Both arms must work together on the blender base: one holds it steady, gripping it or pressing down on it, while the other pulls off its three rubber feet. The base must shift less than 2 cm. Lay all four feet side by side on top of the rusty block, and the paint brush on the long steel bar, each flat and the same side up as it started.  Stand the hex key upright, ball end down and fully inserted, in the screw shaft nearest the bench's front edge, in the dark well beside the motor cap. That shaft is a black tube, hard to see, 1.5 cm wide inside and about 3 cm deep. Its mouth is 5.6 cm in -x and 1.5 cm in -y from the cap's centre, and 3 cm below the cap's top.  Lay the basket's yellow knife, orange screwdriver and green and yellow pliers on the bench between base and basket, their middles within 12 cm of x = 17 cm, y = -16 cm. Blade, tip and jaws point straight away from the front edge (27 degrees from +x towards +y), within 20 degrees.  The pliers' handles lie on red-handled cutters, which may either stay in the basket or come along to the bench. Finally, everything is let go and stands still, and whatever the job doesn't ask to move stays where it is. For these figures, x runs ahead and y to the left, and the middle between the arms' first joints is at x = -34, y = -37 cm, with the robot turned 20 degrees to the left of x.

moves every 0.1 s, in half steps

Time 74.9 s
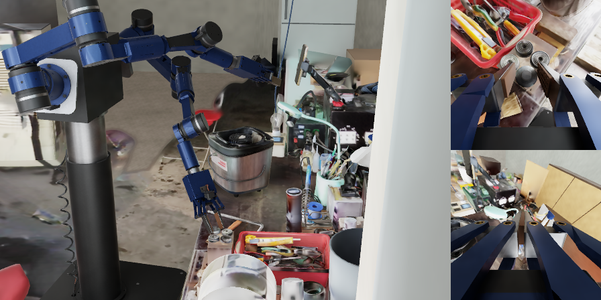C521 R543610687577544546560476424000 L494715637536577447418499443038

L500500500500500500508
hold
hold
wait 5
L503492495500500498500
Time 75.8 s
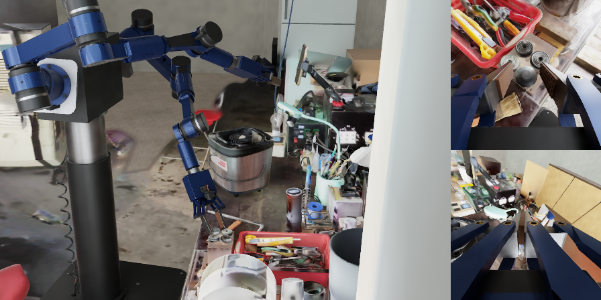C521 R543610687577544546560476424000 L494715636536577447418500443042

L509474486499500494500
L510470483499502494500
L504484491
L501496498
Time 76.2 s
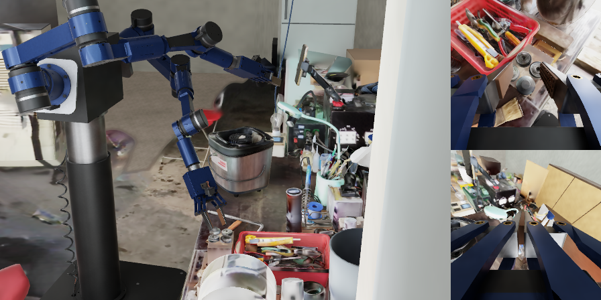C521 R543610687577544546560476424000 L496710634538575446417501444042

hold
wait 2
L521498528503494505500
L555494575514486515500
L561490582514484517500
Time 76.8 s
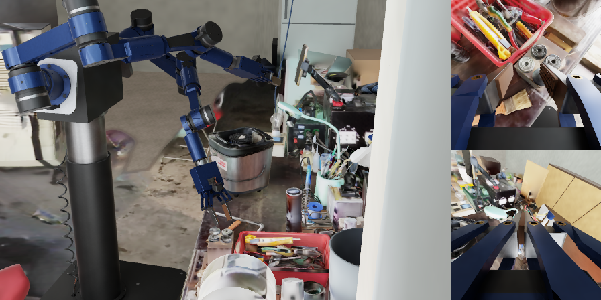C521 R543610687577544546560476424000 L502710644535581453421499439042

L532490538506492509500
L506496507
hold
hold
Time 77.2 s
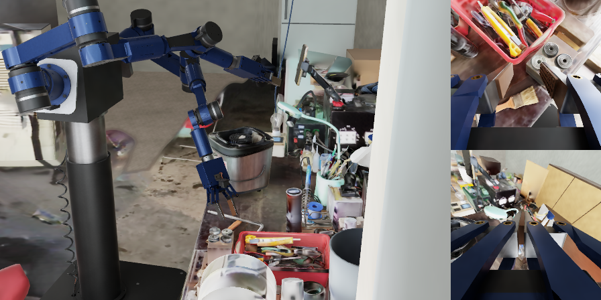C521 R543610687577544546560476424000 L504709646534583455422498437042

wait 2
L549540577511480512500
L618610727535446533500
L586580671526460525500
L546552623516472517500
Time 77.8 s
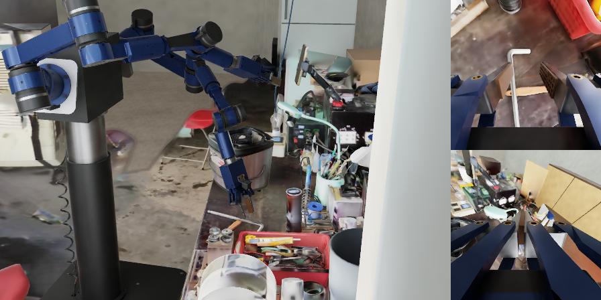C521 R543610687577544546560476424000 L520724678528594479441500419042

L519534580511482512500
L514510523503494503500
hold
hold
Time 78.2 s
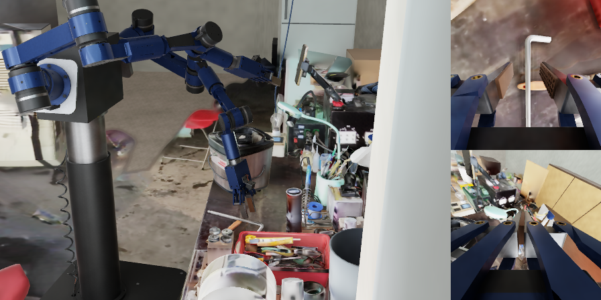C521 R543610687577544546560476424000 L522727685526595484446500416042

hold
hold
L500516498
L501548494
L497554495
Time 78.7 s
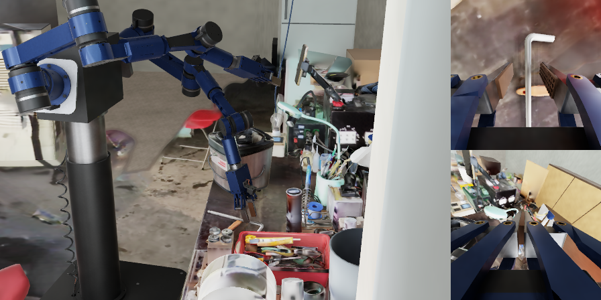C521 R543610687577544546560476424000 L522733684526595484446501416042

L491526498
L496506501
hold
hold
hold
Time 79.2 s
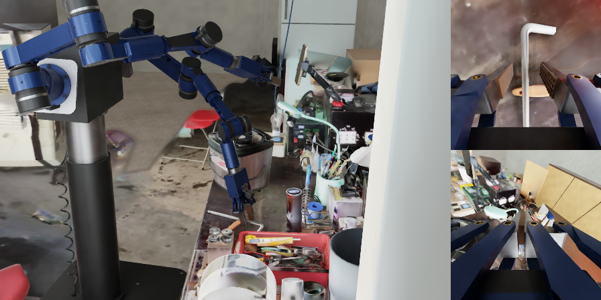C521 R543610687577544546560476424000 L521735684526595484446500416042

L500500500498500500460
L500500500498500500460
L500500500500500500472
L500500500500500500491
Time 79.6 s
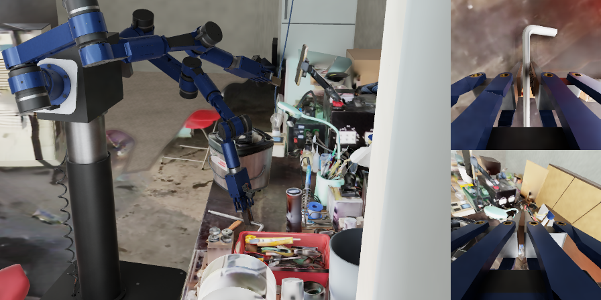C521 R543610687577544546560476424000 L522735684526595483446500416010

L500500500500500500491
L500500498500500500491
hold
hold
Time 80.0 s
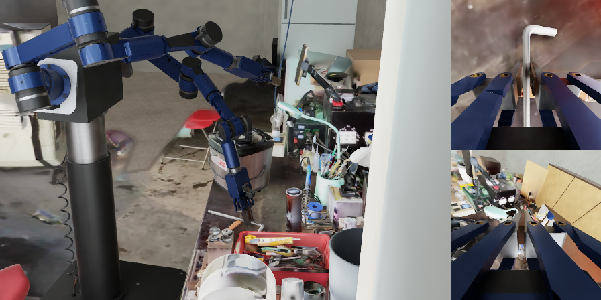C521 R543610687577544546560476424000 L522735684526595483446500416010

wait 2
L500484500
L500456500
L502450500
L506474501
